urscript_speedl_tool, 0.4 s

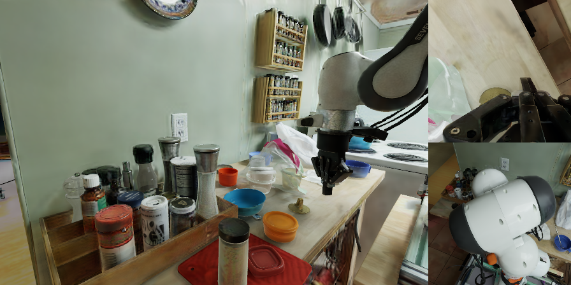R 309 235 526, 1 100 -1, 16 -2 -99, 0. Camera 303, 0 19 98, 100 -1 0

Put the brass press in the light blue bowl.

speedl(in_tool([-0.022, -0.009, -0.008, -0.01, -0.01, 0.70]), a=5)
rq_move(254)
